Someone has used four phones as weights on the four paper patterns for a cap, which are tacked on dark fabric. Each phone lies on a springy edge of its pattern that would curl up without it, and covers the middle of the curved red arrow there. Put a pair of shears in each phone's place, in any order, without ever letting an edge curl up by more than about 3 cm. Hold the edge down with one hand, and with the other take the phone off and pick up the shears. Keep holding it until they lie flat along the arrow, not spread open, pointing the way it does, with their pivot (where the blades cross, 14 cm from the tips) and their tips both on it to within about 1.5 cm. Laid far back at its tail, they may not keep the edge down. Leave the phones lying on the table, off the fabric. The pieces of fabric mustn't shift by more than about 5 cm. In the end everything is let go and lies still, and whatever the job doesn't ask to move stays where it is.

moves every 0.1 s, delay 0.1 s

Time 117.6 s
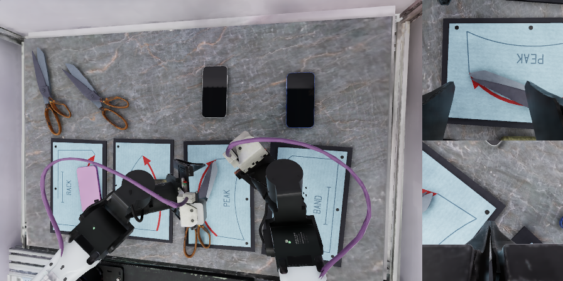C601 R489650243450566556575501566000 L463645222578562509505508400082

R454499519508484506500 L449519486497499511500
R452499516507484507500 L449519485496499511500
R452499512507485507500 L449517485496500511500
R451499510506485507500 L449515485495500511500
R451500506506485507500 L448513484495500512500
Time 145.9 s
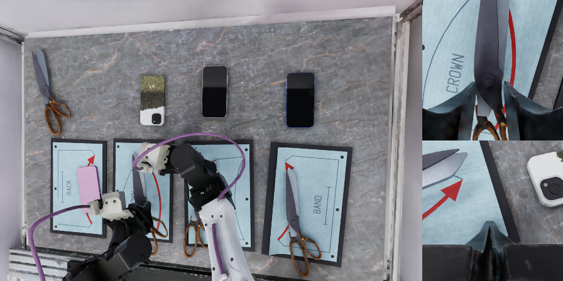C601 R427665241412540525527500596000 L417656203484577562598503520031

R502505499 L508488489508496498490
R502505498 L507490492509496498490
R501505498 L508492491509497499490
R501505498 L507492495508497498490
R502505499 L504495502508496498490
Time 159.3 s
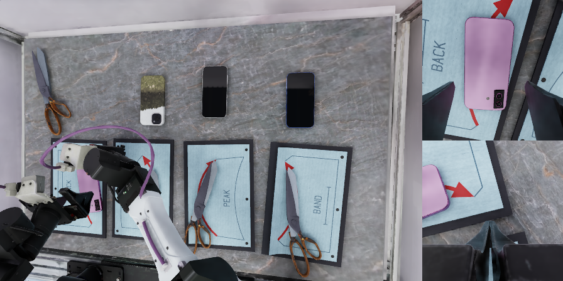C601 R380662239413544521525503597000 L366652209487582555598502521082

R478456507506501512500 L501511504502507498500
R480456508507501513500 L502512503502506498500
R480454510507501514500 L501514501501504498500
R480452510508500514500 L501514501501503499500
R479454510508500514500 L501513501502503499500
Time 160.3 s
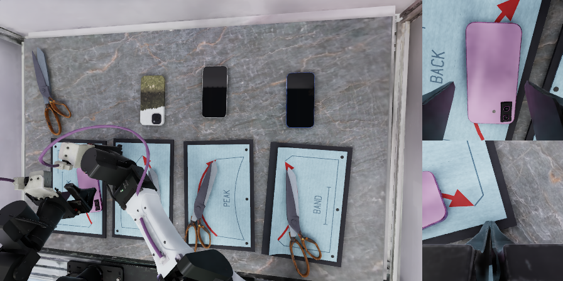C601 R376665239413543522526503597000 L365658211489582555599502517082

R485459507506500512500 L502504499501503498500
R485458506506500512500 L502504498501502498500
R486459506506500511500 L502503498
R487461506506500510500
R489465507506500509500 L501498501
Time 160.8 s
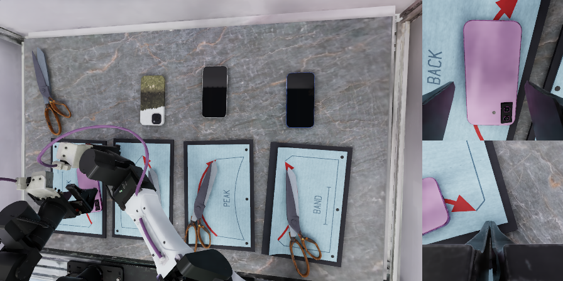C601 R374662239411541522526504597000 L365660210491583556599501516082

R494475505505500507500 L500497502
R498486503503500504500 L499498501
R500493501
R502496500
R503498499
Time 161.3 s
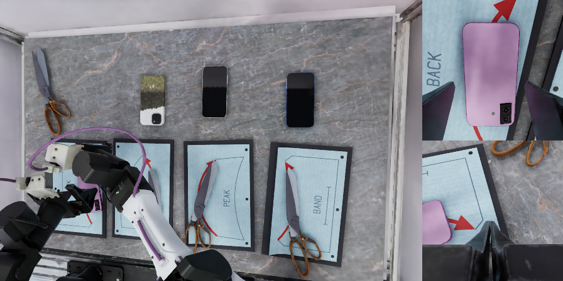C601 R371656241409532524526501597000 L365659211492582557599500515082

R503498499
R502499498
R502498498
R501495498
R500494499
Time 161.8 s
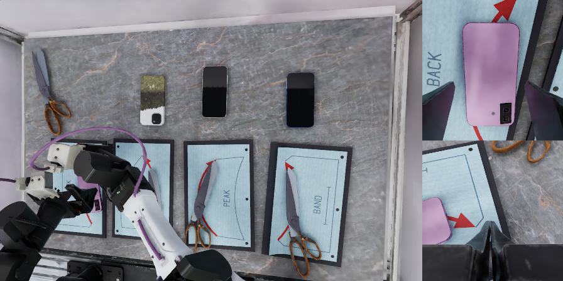C601 R372657240409533524526501597000 L365659211492582557599500515082

R500492499
R500494500
R500497500
hold
R500503499
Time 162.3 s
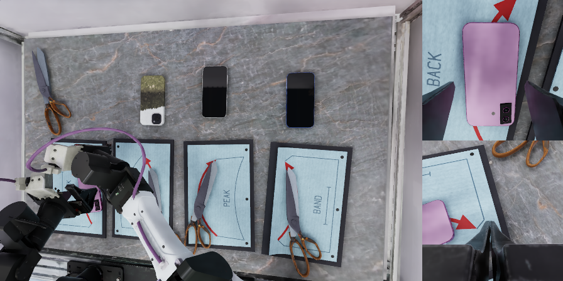C601 R372654240409532524526501597000 L365659211492582557599500515082

R500504500
R500504500
R500509500 L501506498
R500515500 L502512497500501500500
R500520500 L502516497
R500525500 L502516501
R499525500 L501510505
R499527500 L501508507
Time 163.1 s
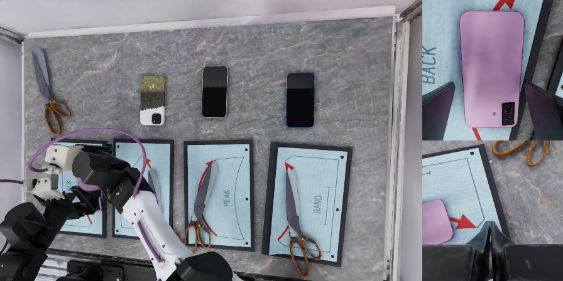C601 R372655240408532524526501597000 L365664208492583556599500515082

R499529500 L501507506
R500533500 L501507505
R500534499 L501507503
R501537500498500497500 L501505503
R501539499498500497500 L501503503
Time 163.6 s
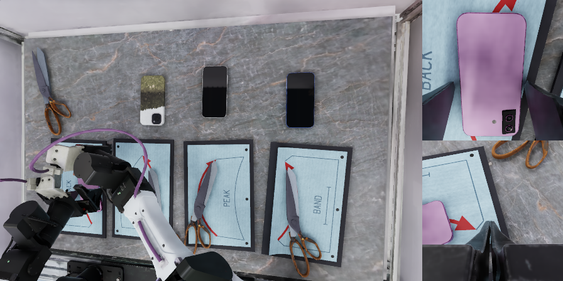C601 R372655240408530525526500597000 L365666209492582557599500515082

R501543500498500497500 L501502502
R501544499498500497500 L501502501
R501543499498500497500 L501503501
R502540499498500497500 L501502501
R501536499498500497500 L501502501
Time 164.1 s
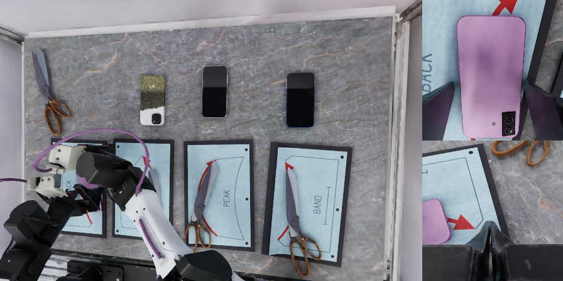C601 R371657241408530525526500597000 L365666210491581557599500515082

R502535499498500497500 L501502499
R501535499498500497500 L501502498
R502535499498500497500 L501502498
R502533499497500497500 L501502498
R502524498498500497500 L501502498
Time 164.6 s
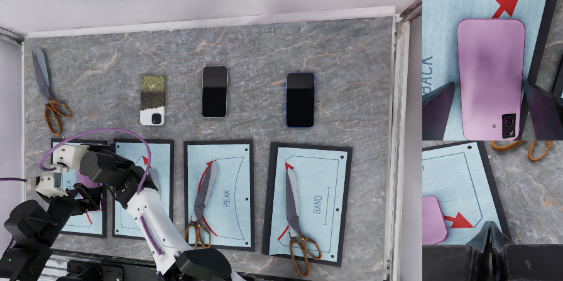C601 R372662241408531524526500597000 L365666210491581558599500515082

R501509499 L501502498
R501506499 L501502498
R502506499 L501502498
R502506499 L501502498
R502506499 L501502498
R502506500 L501502498
R502506500 L501502498
R502505500 L501502498
R502505500 L501502498
R502505499 L501502498
R501505499 L501502498
R501505499 L501502498
R502505500 L501502498
R502505500 L501502498
R501505499 L500502498
R501505499 L500502498
R501505499 L500502498
R501505499 L501502498498500500473
R501505499 L501502498498500500473
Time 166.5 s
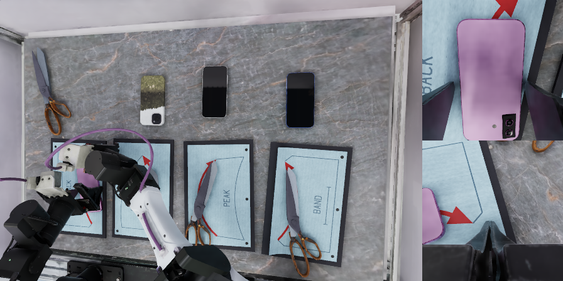C601 R371664240408531524525500597000 L365666210491581558599500515079

R501505499 L501502497498500500480
R501505499 L501502497498500499485
R501504499 L500502497498500499485
R501504499 L501502497498500499484
R501504499 L502486499501500500490
R501504499 L502471501504500500490
R501503500 L499458505504499500490
R501503500 L495445511505499500490
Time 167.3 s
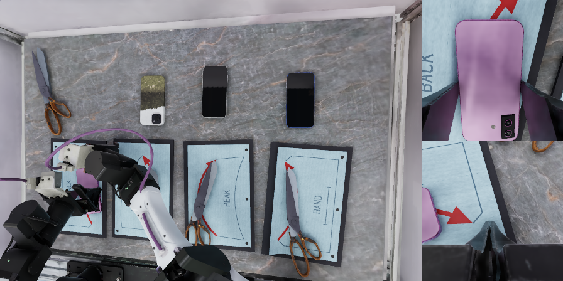C601 R371664240408531524525500597000 L365665209491582556599501514071

R501503500 L488442528507498500490
R501503499 L482447536507498500490
R500503499 L476462540505498500490
R500503499 L474475542503499500490
R501503500 L476481545503500500490
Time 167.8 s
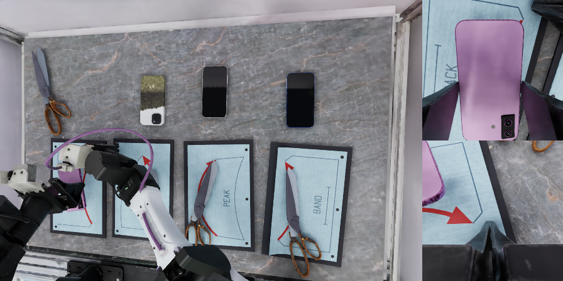C601 R371664240408531524525500597000 L360652217490582556598500517071

R501503500 L478481549505500501490
R501503499 L480479554507500501490
R500503499 L482478557508500502490
R501503499 L484478558509499502490
R501503500 L486478559509499502490
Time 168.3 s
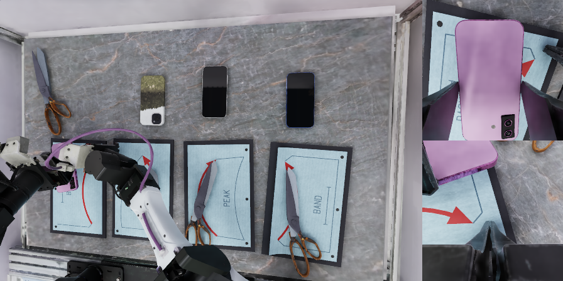C601 R371664240408531524525500597000 L354654232490585552598500519071

R501503499 L489478559509499502490
R501503499 L491477560508498502490
R500503499 L495477559508497502490
R501503500 L500478557507497501490
R501503500 L506479555506497501490
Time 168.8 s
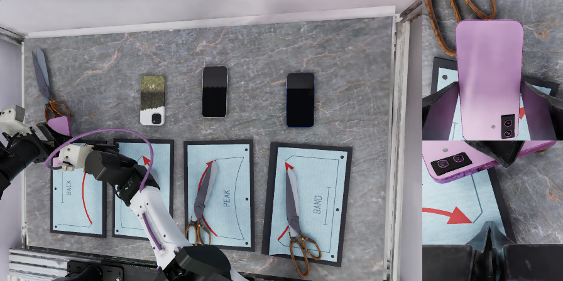C601 R371664240408531524525500597000 L351655251490584553598499519071

R501503500 L510479553506496501490
R500503499 L513479552506496502490
R500503499 L514479550505495502490
R501503500 L516480548505494502490
R501503500 L517481547505494501490
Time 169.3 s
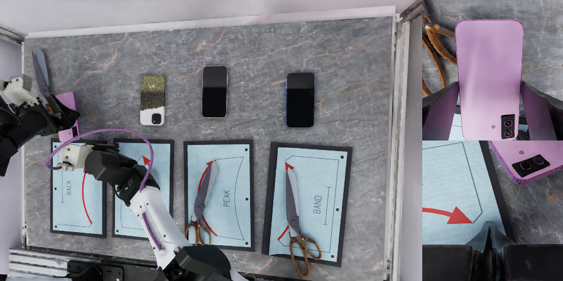C601 R371664240408531524525500597000 L356656269490584553598499519071

R500503499 L519487543505494501490
R500503499 L518491539505494501490
R501503500 L512489528505494502490
R501503500 L506494518505494502490
R501503499 L500495512505495502490
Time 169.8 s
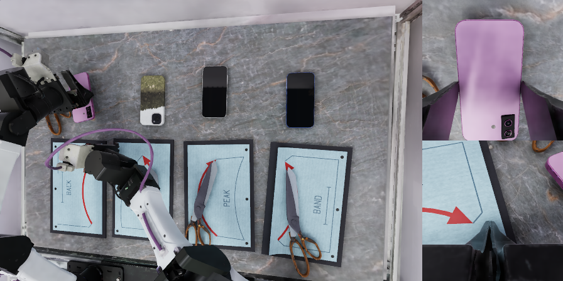C601 R371664240408531524525500597000 L364661282490585551598500521071

R500503499 L498494514507495502490
R500503499 L497495515507496502490
R501503500 L497495515508496502490
R501503500 L497493514508496501490
R501503499 L497490513508496501490
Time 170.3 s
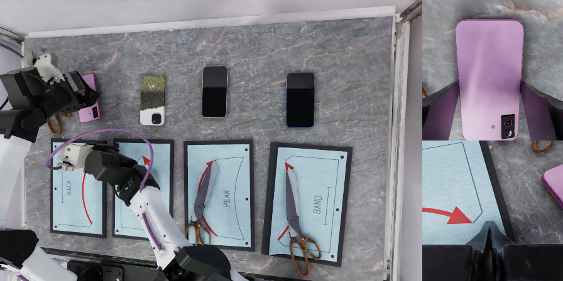C601 R371664240408531524525500597000 L365666282488586549598500522071

R501503499 L497490513508497501490
R500503499 L497491512508497502490
R501503499 L497493511507497502490
R501503500 L497493510506497502490
R501503500 L498493509506497501490
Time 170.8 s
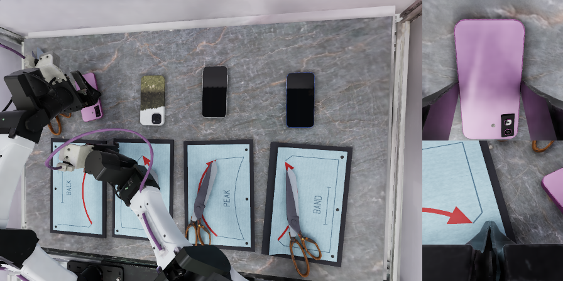C601 R371664240408531524525500597000 L364668283488585551597500523071

R501503499 L498494508506497501490
R500503499 L498496508505497501490
R501503499 L498495506505497501490
R501503500 L498495505504498501490
R501503500 L498495505504498501490
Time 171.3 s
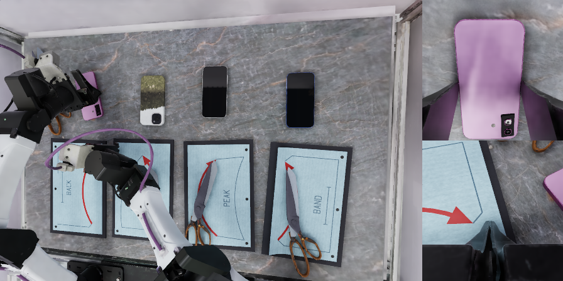C601 R371664240408531524525500597000 L364668284488584553597500523071

R501503500 L498495503503498501490
R500503499 L499495503503498501490
R500503499 L498495503503498501490
R501503499 L499495503503498501490
R501503500 L499495503503498501490
R501503500 L498495503503498501514
R501503500 L499496503503498501512
R500503499 L499495503503498501511
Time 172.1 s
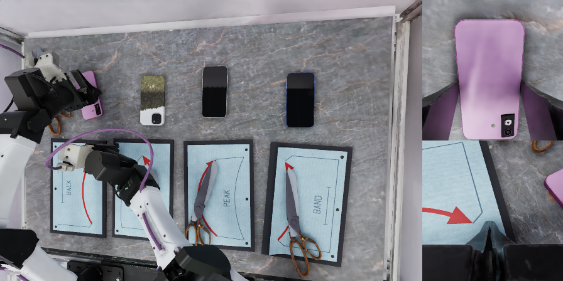C601 R371664240408531524525500597000 L364668285487583554597500523076

R500503499 L498496500
R501503500 L498496499
R501503499 L499496498
R501503500 L499496498
R500503499 L499482499502498500500
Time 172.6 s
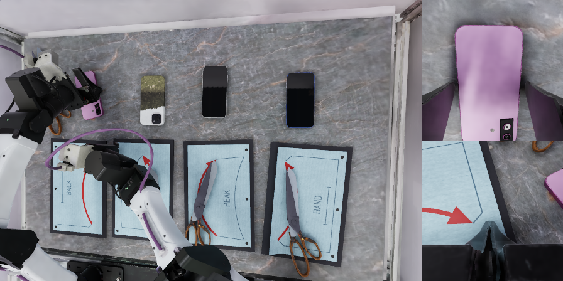C601 R371664240408531524525500597000 L364668286486582556597500524082

R501503500 L499468500505499500500
R501503500 L499454502508499500500
R501503499 L500440504511500500500
R500503499 L500427509514500500500
R500503499 L500422511516500500500
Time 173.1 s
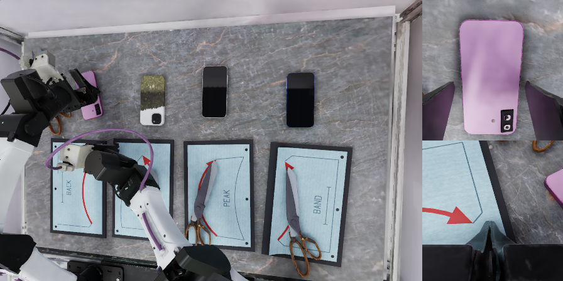C601 R371664240408531524525500597000 L364665285486582556597500525082

R501503500 L487437509513500500500
R501503500 L475453508509500500500
R501503499 L463470506505500501500
R501503500 L453479506503501501500
R500503499 L449482507503502501500
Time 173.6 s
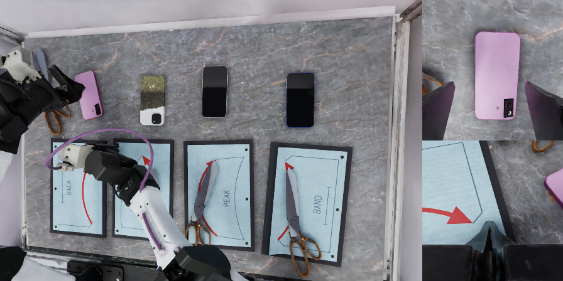C601 R371664240408531524525500597000 L359652285485577561596498527082

R501503500 L452487509502504501500
R501503500 L456494509501505501500
R501503499 L459502508499506501500
R500503499 L472503506499506501500
R500503499 L474502505500506501490
